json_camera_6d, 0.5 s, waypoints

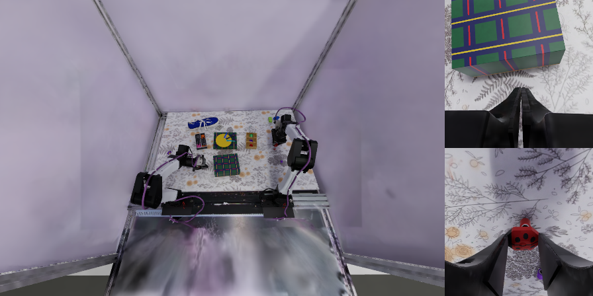R 384 -34 1048, 0 21 98, 100 -4 0, 33. L -103 121 954, 90 20 40, -4 92 -38, 0. Camera 958, -2 -50 -86
{"right": {"position": [0.384, -0.034, 1.048], "rotation": [-0.036, -0.976, 0.215, 0.999, -0.036, 0.003], "gripper": 0.033}, "left": {"position": [-0.103, 0.121, 0.954], "rotation": [0.442, -0.330, -0.834, -0.035, 0.923, -0.384], "gripper": 0.000}}

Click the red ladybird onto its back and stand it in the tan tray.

{"right": {"position": [0.387, -0.022, 1.051], "rotation": [-0.014, -0.964, 0.265, 1.000, -0.017, -0.007], "gripper": 0.000}, "left": {"position": [-0.094, 0.144, 0.968], "rotation": [0.470, -0.133, -0.873, -0.093, 0.976, -0.199], "gripper": 0.000}}
